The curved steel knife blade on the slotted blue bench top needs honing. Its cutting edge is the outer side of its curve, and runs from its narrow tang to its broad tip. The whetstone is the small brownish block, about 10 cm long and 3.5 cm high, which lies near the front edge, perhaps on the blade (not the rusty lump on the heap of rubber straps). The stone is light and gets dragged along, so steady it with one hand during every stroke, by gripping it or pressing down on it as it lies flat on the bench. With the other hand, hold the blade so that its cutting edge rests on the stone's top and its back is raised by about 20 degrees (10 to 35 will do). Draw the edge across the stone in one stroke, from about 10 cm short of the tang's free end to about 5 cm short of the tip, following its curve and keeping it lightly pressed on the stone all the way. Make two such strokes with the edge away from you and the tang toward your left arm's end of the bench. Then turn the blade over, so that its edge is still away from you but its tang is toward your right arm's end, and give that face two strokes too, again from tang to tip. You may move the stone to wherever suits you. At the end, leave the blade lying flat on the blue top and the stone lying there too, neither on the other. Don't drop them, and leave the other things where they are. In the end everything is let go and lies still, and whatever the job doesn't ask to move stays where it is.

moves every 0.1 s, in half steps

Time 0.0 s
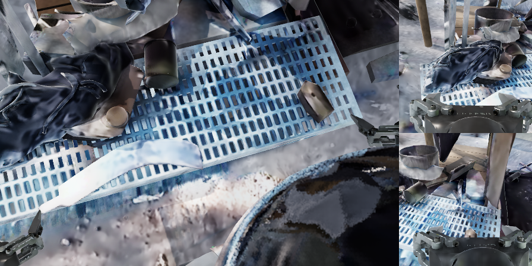C571 R577694331459557571586498551103e615650188 L419699285501559581600496502103e472663152

R496518507496502499475
R494538515490502498475
R487570528485504494482e543526560
R484594539479506493495e548536582
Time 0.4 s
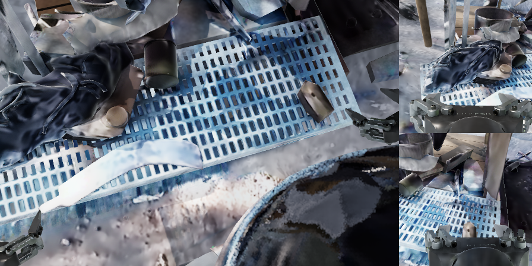C571 R575704335463564567588500548079e621653196 L419699285501559581600496502103e472663152

R476600537477504494500
R480594538479506493500
R480598538479506493500e605468642
R485606535476504490500e585472655
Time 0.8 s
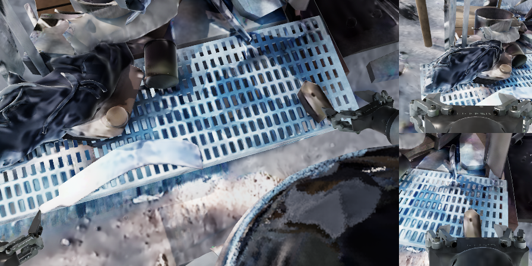C571 R571724342469576557590504543079e635654219 L419699285501559581600496502103e472663152

R491586529482504491500
R494558523487502493500
R495530511493502496500e513494547
R504506507
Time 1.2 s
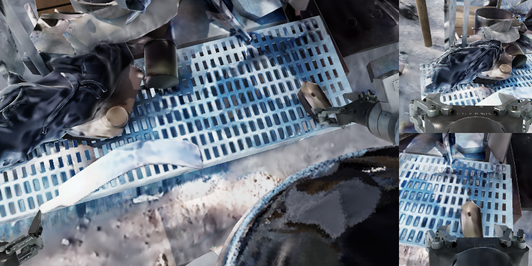C571 R570734346474582552591503541079e640654235 L419699285501559581600496502103e472663152

hold
hold
hold
R493518511
R488536522502498500500
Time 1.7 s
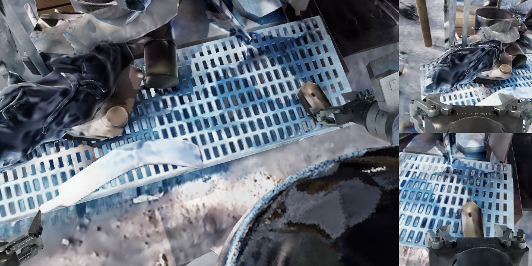C571 R569736347473581552591503542079e640655237 L419699285501559581600496502103e472663152

R483558535e498512557
R481572543e493518570
R491556535499498498500
R495536521
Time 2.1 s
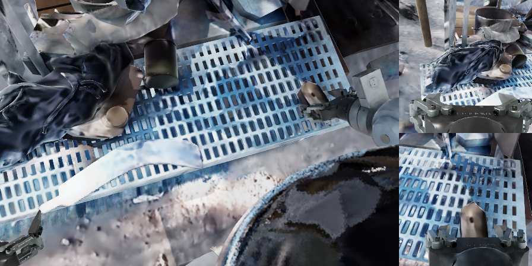C571 R565748354473581551590503543079e638658247 L419699285501559581600496502103e472663152

R497516512500500500460
R497506503500500502460e507490514
R500500502500500500463e509486513
R500500500500500500481
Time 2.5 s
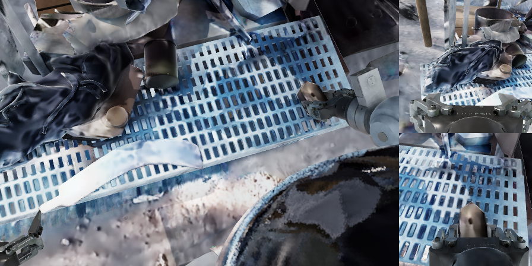C571 R565749355473581551590503543048e638658249 L419699285501559581600496502103e472663152

R498500500500500500483
R498500500500500500483
R498500500500500500483
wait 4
R498480501
R498460501500502500490
R468450515502522500490e482524508
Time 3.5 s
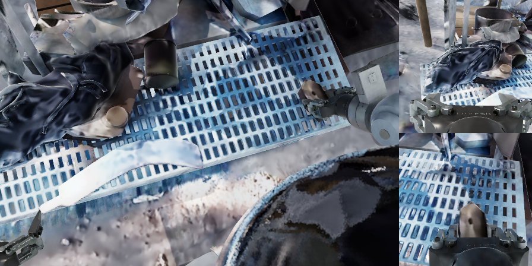C571 R565745355476582552592503538049e636660249 L419699285501559581600496502103e472663152

R435456523500542500490e432580508
R399468524499546504490
R400476531501548504490
R406486530501550504490e351598529
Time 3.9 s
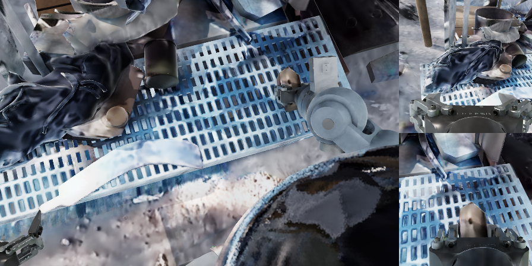C571 R548741360496583556600503503049e613680251 L419699285501559581600496502103e472663152

R410492529499552504490e355572546
R412496530500550502490
R411502527500548502490
R442522518498532501490e416512547
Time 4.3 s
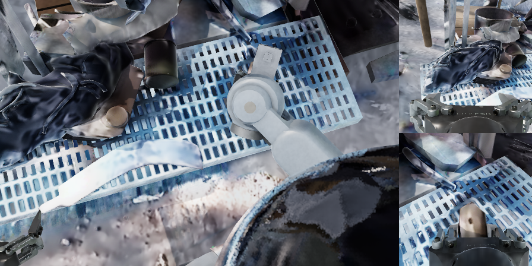C571 R530741364513583554595505469049e584691259 L419699285501559581600496502103e472663152

R472536512498514500490e478498540
R506534508499506496490
R503524503
R501510502
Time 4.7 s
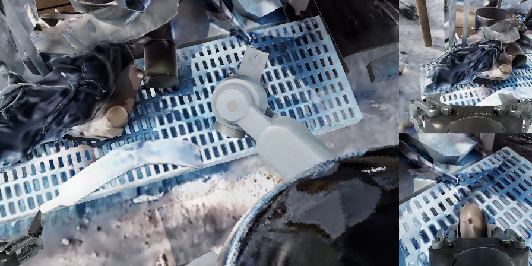C571 R529747365516584552593504465049e581691263 L419699285501559581600496502103e472663152

Re510496509
R501498502e510496509
R505496505
R503496503
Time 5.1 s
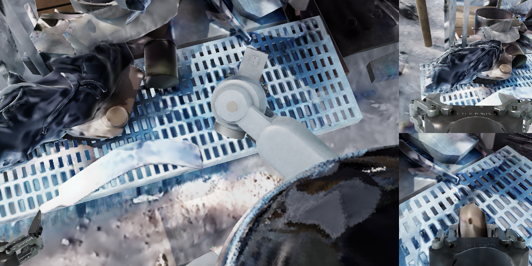C571 R529747365516584553593504465049e582691264 L419699285501559581600496502103e472663152

R503498503
R503498503
R503498503
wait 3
R500498502500500500530
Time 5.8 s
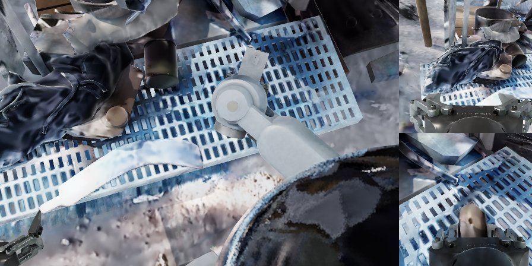C571 R529747366516583553593504465051e582691264 L419699285501559581600496502103e472663152

R500498502500500500530
R500502500500500500524
R501506496500500500508
R501506496
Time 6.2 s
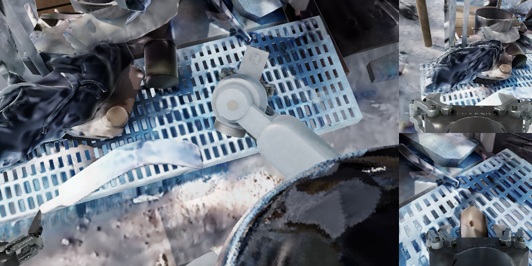C571 R529746366516583553593505464077e582691264 L419699285501559581600496502103e472663152

R501504494
R499502496
hold
R497486489
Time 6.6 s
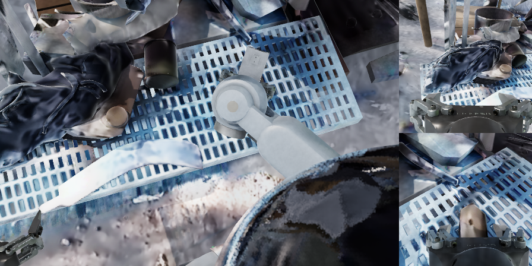C571 R529746365517583553593504464077e583691263 L419699285501559581600496502103e472663152

R495470480
R497446464506492501500
R502428449511484505500
R529440450521470507500
